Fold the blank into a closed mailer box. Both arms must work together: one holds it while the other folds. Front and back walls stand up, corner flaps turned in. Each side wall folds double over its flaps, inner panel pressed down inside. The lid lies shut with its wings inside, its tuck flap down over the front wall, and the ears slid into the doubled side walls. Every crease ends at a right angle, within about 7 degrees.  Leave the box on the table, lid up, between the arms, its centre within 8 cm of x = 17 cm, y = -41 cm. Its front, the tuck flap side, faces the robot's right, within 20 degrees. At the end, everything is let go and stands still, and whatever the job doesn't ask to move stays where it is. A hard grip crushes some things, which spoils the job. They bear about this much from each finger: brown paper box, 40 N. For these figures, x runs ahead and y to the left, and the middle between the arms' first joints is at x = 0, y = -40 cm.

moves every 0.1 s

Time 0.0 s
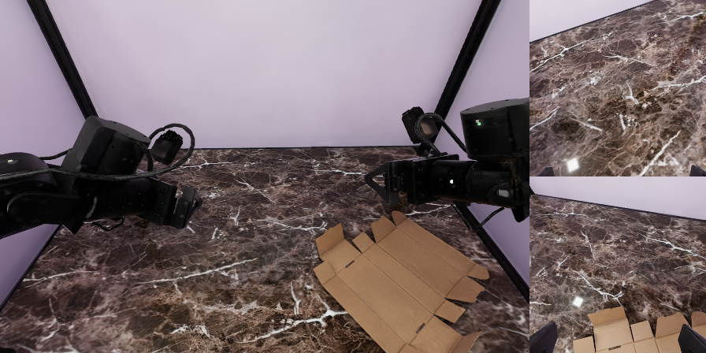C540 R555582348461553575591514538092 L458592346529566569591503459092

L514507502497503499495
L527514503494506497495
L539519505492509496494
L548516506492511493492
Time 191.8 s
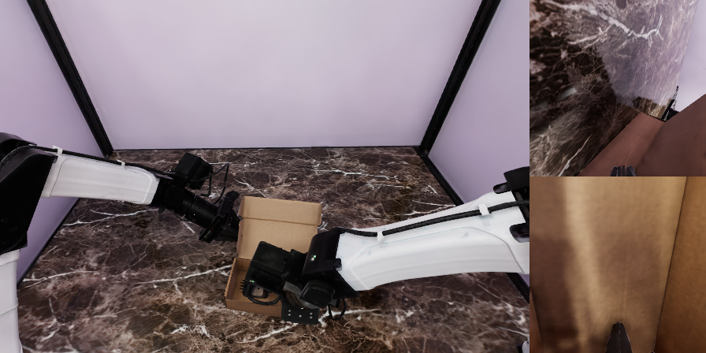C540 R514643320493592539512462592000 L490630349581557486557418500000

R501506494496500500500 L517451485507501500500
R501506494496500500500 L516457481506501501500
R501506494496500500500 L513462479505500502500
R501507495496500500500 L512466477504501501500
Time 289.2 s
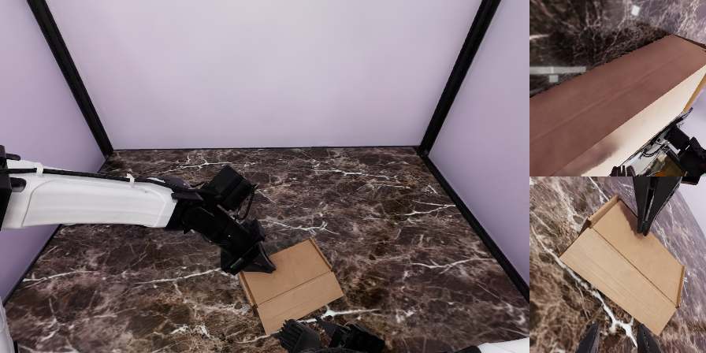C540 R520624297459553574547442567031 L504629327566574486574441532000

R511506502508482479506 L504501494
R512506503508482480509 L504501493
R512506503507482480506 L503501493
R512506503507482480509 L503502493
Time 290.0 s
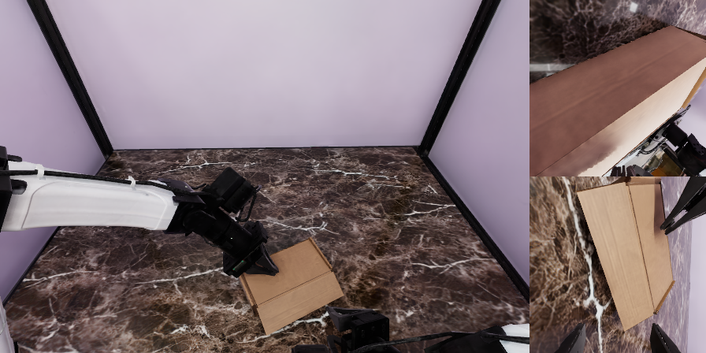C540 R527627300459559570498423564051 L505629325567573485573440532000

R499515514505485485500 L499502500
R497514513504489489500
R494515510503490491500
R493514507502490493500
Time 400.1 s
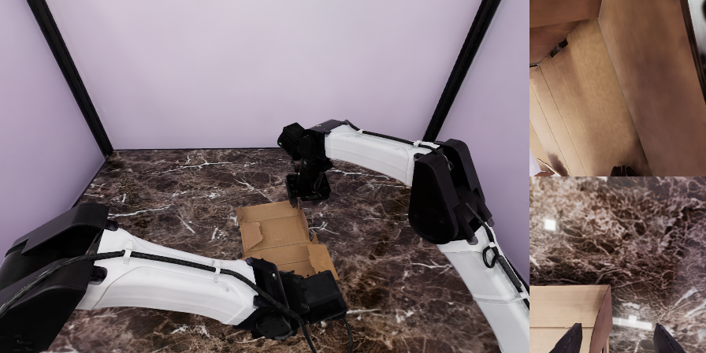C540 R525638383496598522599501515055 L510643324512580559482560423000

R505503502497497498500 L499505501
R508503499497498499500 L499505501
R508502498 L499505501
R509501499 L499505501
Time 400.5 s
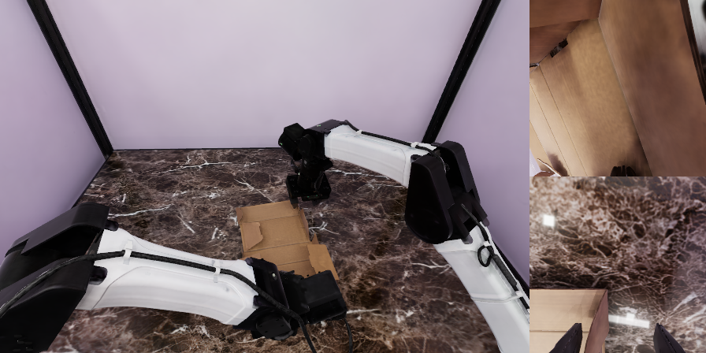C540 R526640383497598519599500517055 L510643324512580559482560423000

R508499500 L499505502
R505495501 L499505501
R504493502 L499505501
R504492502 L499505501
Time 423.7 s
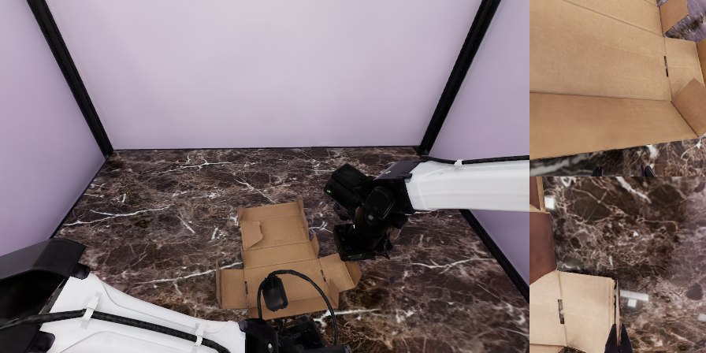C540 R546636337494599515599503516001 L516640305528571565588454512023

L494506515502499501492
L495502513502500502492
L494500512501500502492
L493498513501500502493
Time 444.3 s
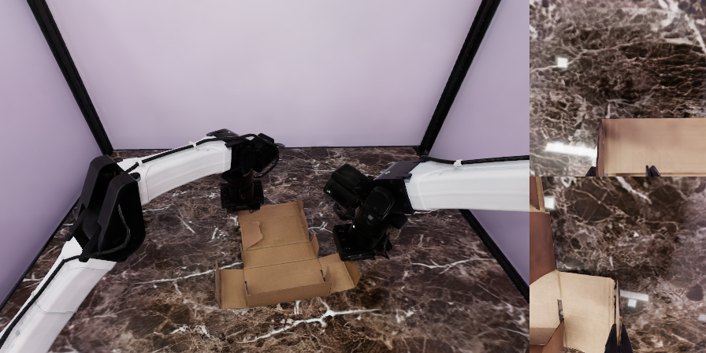C540 R546636338494599516599503516001 L484640376496597524599501514031

L500504498
L500504498
L500505499
L500505499
L501504499
L501504499
L500504499
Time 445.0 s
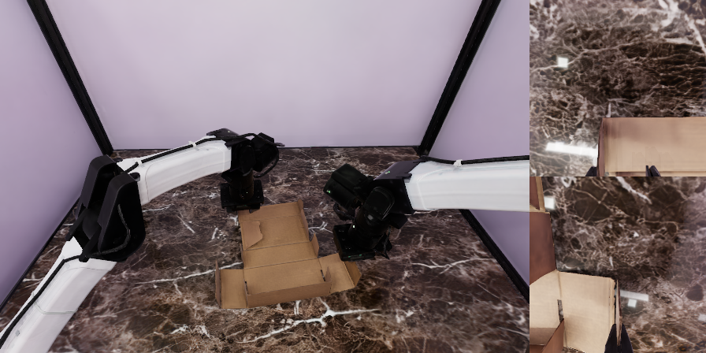C540 R546636338494599516599503516001 L484639376496597524599501514031

L500505499
L500506498
L500505499
L500504499
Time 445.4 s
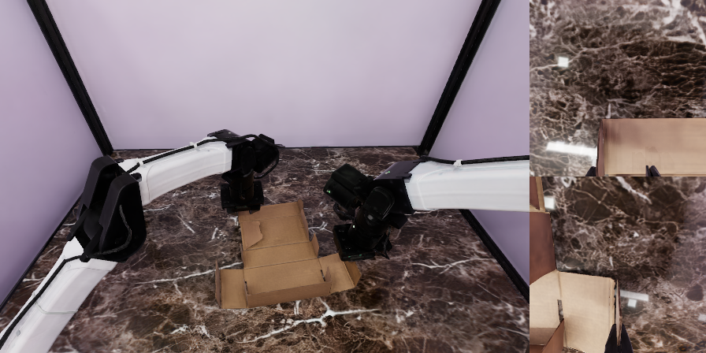C540 R546636338494599516599503516001 L484640376495597523599501514031

L500502499
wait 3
L498499500
L496499499
L492494499
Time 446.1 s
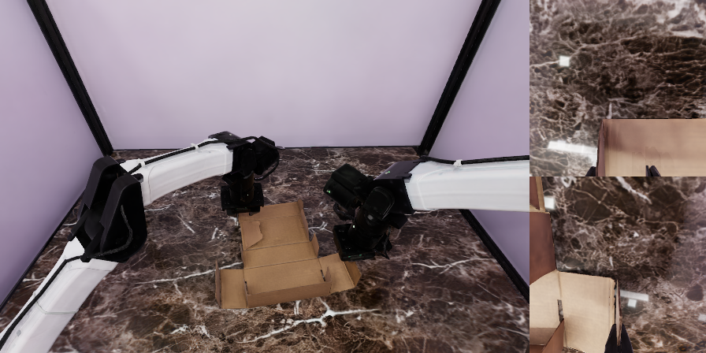C540 R546636338494599516599503516001 L483642375494597522599503514031

L489488499
L492468493502500498505
L495453486502500497505
L498454483503500497518
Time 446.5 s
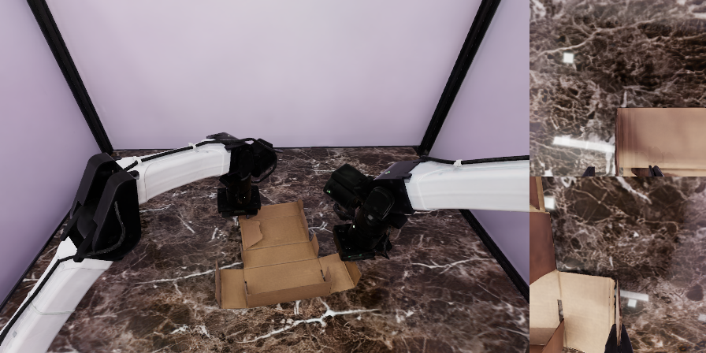C540 R546636338494599516599503516001 L481640373493598521599504514038

L500461483503500497515
L500475482502499498510
L500485485
L499488489
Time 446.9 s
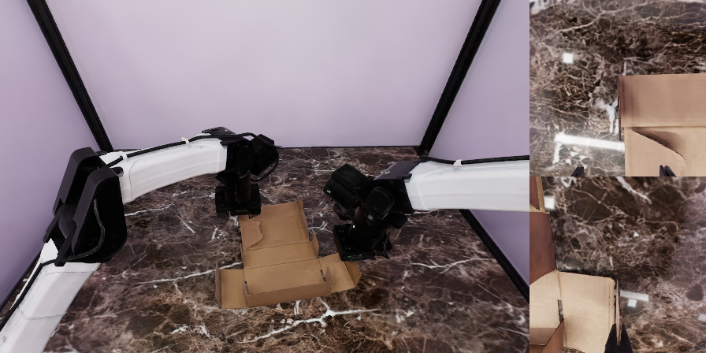C540 R546636338494599516599503516001 L482635367493598520599504513050

L500485493502498498500
L502481494503499497500
L502479495504499496500
L501480497504499496500
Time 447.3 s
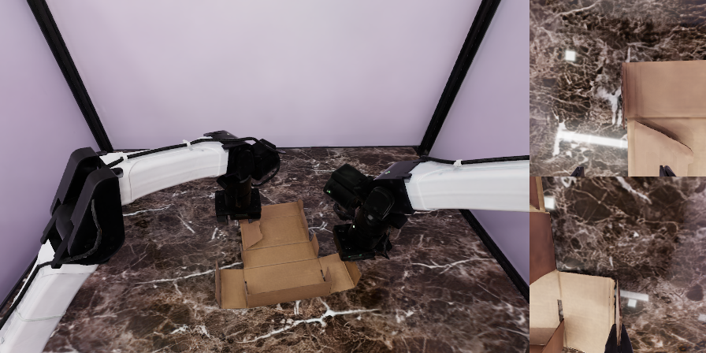C540 R546636338494599516599503516001 L482636364492598519599506513050

L501481500504499496500
L502482503504499496500
L501483502503499497500
L501483502503499497500
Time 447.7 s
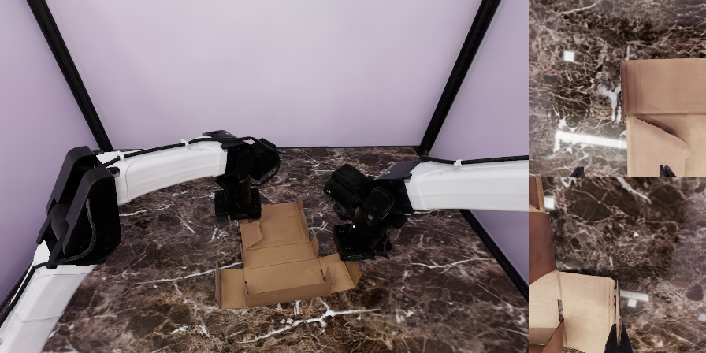C540 R546636338494599516599503516001 L482635364493598520599504514050

L501484502503499497500
L500488501502499498500
L500494501
hold
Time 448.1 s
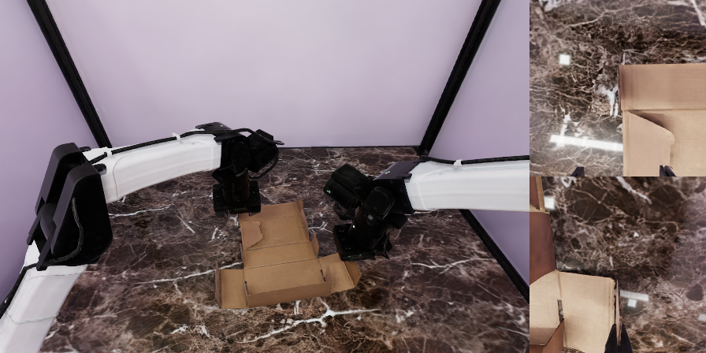C540 R546636338494599516599503516001 L482630365496597523599501515050

L499506500
L499505500
L499505500
L499505500
L499505500
L499505500
L499505499
L499505499
L499505500
L512509493500500505524
L525512487502500509524
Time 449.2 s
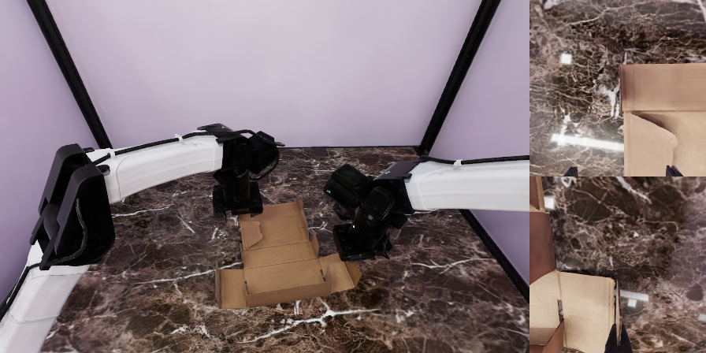C540 R546636338494599516599503516001 L483631365493597523599503515066

L528516489502501511517
L523519489501501511500
L505519494500499510500
L492518499500498508500
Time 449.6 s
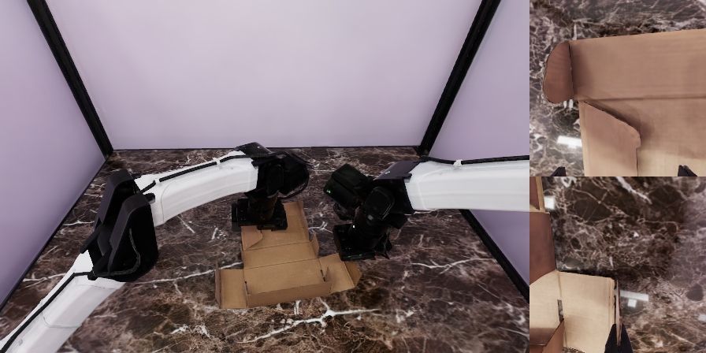C540 R546636338494599516599503516001 L493640361485596524599512512075

L488512502500497505500
L490508502501498503500
L489506502
L487504502
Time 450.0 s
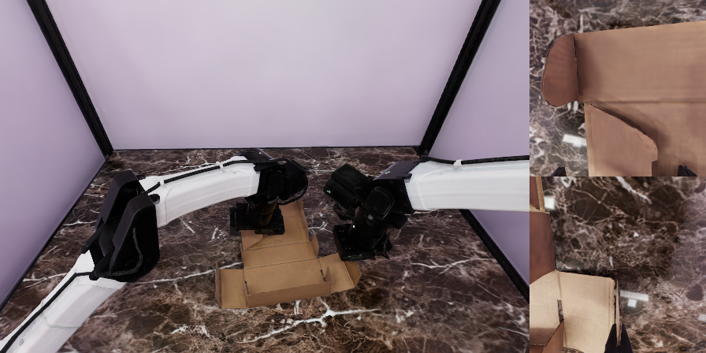C540 R546636338494599516599503516001 L491642361483596524598515512075

L485503502
L483503502
L482501502
L481499502499499503500
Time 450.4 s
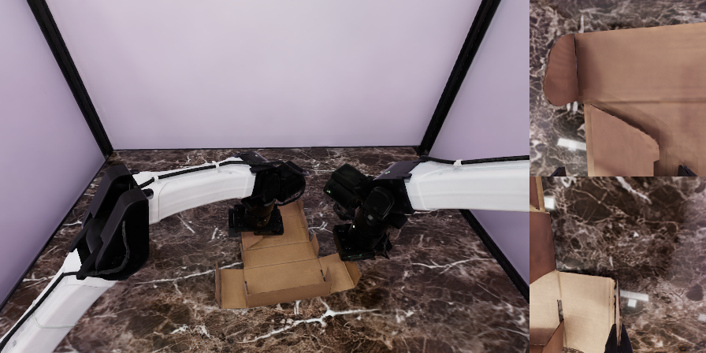C540 R546636338494599516599503516001 L490642361485595526598512513075

L479497501498499503500
L479494500498499504500
L477492500498499504500
L478489499498500503500
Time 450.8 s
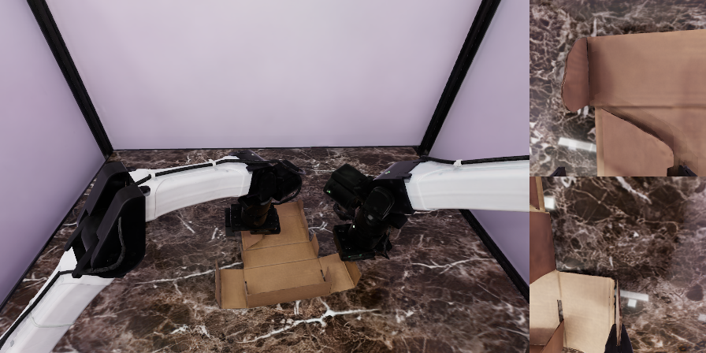C540 R546636338494599516599503516001 L488642361484595525598512514075

L478486498499500503500
L478484498
L480483499
L481482499500501500500
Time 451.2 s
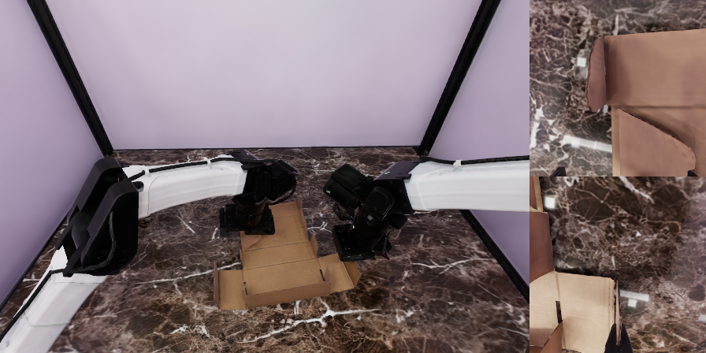C540 R545636337493599515599504516001 L485642360483595524598514515075

L483482500
R503500501 L483483500501501497500
R503500501 L484484501501501495500
R502500501 L488485500502501493500
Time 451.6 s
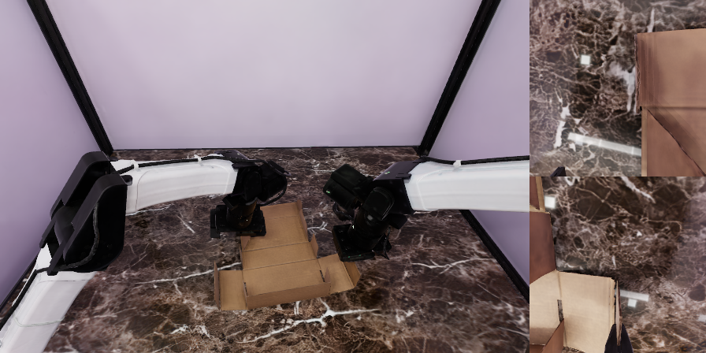C540 R545636337494599515599504516001 L479642359481596523598516515075

L495483503503502490500
L501485504503502490500
L504486504503502491500
L506485504502502492500
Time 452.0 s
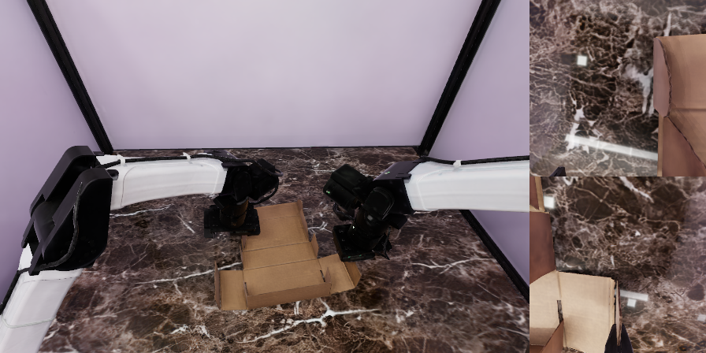C540 R546636337494599515599503516001 L477641359484596524598512515075

L506485503502502494500
L505484502501502494500
L504484502501501495500
L503485502501501495500
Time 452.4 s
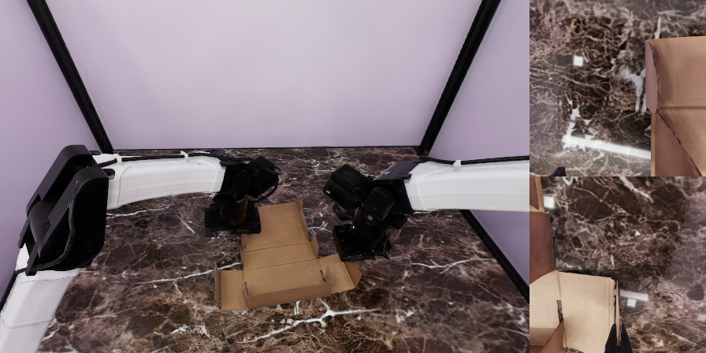C540 R546636337494599515599503516001 L478639359487596524598509515075

L502489502501501496500
L501496500
L500503499
L499506498
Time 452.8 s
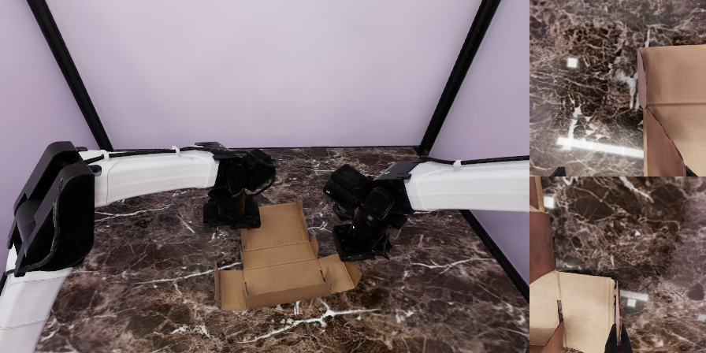C540 R546636337494599515599503516001 L478636360491596526599506514075

L499505499
L499504499
L500504500
L500503500
L500503500
L500503500
L500503500
L500503500
L504505501500500501495
L508507502500500501495
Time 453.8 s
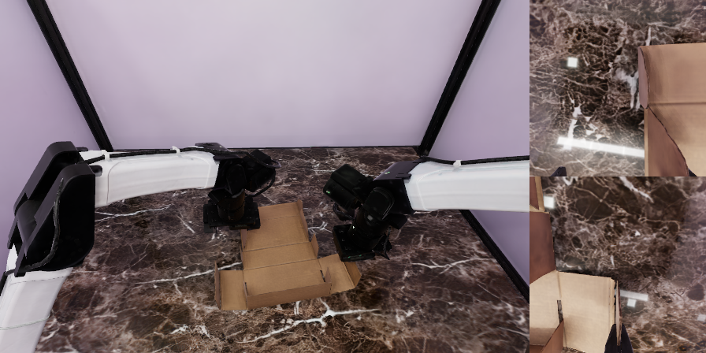C540 R546636337494599515599503516001 L478637360491596525599506514073

L513508503500500501492
L516507504501499500492
L515502503501499500492
L513498500501499500492
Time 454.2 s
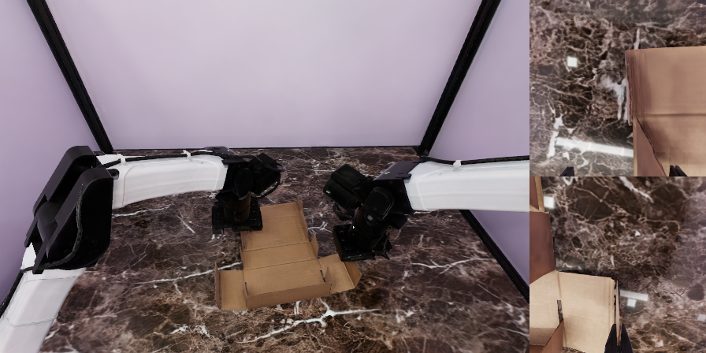C540 R546636337494599515599503516001 L481640362490596525599506514062

L511497499501499501492
L508497499500499501492
L505498498500499501492
L503499498500499501492
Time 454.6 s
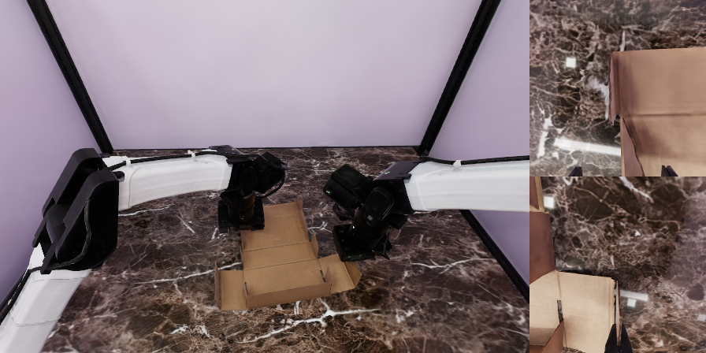C540 R546636337494599515599503516001 L483640362491596525599506513051

L502498497500499501492
L502498497500499501492
L502498497500499501492
L503498498501499501492
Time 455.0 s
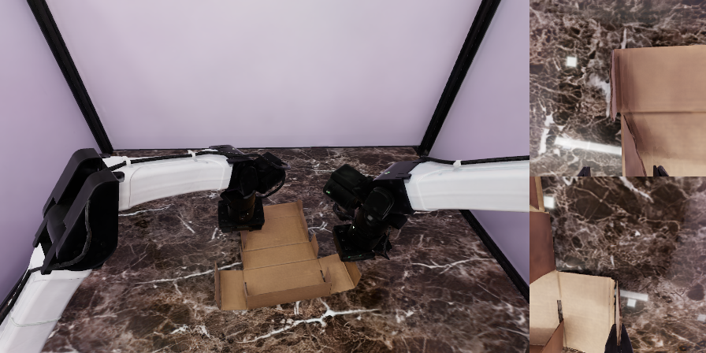C540 R546636337494599515599503516001 L483640361490596525599506514040

L502499499501499501492
L500500500501500501492
L498500501501500501492
L498500502501500501492
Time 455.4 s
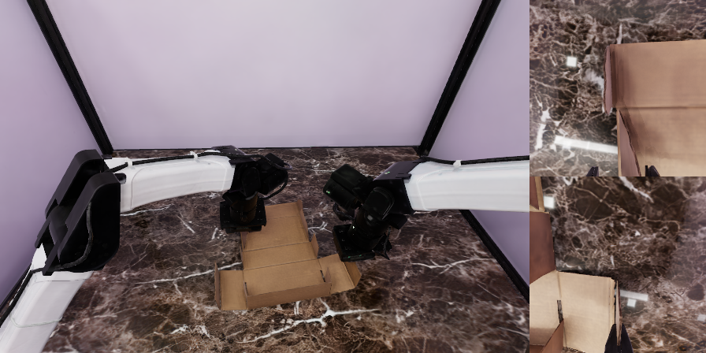C540 R546636337494599515599503516001 L484639361490596525599507514029

L498500502501500500492
L499500502500500500492
L499500501500500500492
L499500501500500500492
